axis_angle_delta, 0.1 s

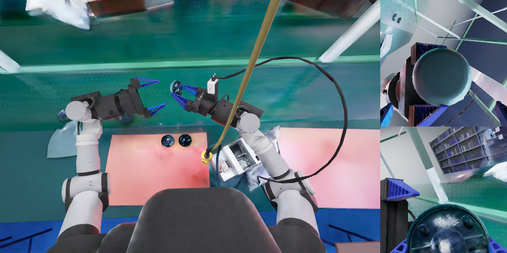R 512 18 318, 51 85 13, 81 -42 -41, 68. L 498 80 318, 29 -96 0, 51 16 85, 93. Camera 146 -15 855, 37 -2 -93, -4 -100 0

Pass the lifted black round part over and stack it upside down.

right rotation: 0.45 0.17 0.88 0.1; gripper: 2.7
left position: 0.6 -2.7 -0.1; rotation: 0.41 -0.54 -0.73 0.2; gripper: 9.3
